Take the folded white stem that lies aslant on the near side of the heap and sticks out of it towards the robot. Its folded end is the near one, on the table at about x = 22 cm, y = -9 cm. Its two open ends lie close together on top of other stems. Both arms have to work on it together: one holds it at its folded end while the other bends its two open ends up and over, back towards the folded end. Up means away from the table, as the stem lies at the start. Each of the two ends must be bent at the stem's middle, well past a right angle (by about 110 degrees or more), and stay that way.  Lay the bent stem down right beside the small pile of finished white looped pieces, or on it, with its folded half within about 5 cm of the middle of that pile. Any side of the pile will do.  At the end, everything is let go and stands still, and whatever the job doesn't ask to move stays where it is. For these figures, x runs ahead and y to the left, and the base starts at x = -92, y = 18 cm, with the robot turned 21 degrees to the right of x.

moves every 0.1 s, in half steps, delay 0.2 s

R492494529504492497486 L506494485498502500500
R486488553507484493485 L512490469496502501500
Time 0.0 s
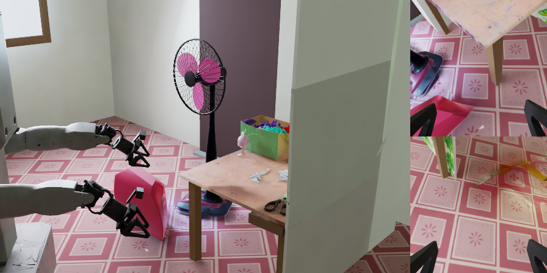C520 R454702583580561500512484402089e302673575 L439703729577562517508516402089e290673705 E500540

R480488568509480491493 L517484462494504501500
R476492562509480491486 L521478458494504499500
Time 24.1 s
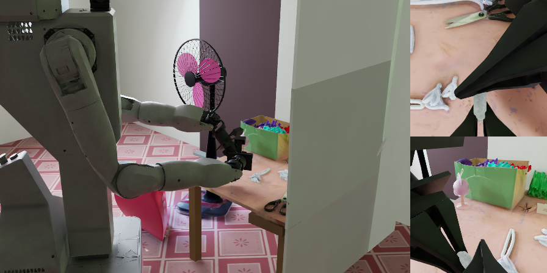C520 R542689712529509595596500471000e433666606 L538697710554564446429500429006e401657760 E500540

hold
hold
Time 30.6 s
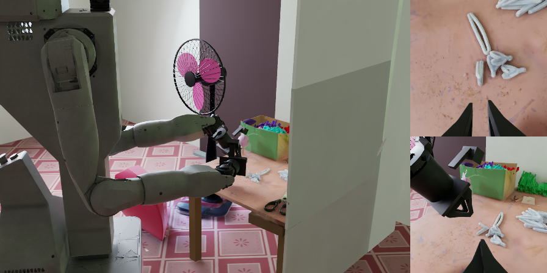C520 R533681682529509595596500471000e419669582 L537698720553581525542500409015e401672705 E500540

hold
hold
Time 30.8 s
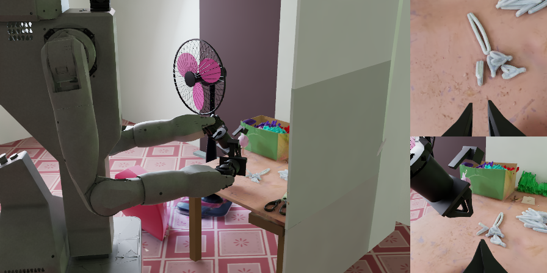C520 R533681682529509595596500471000e419669582 L537698720553581525542500409015e401672705 E500540

hold
hold
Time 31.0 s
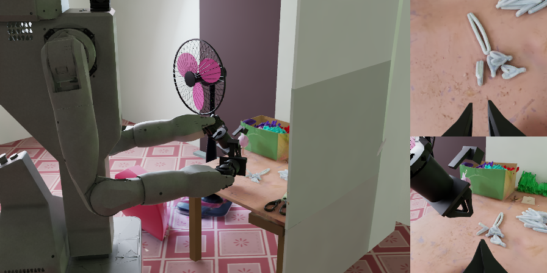C520 R533681682529509595596500471000e419669582 L537698720553581525542500409015e401672705 E500540

hold
hold
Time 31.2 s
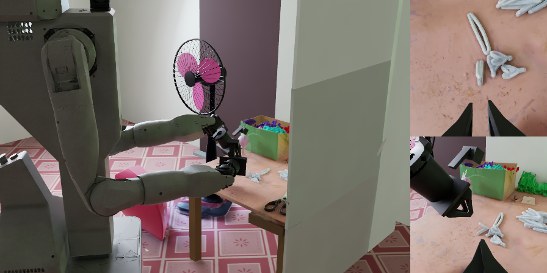C520 R533681682529509595596500471000e419669582 L537698720553581525542500409015e401672705 E500540

done
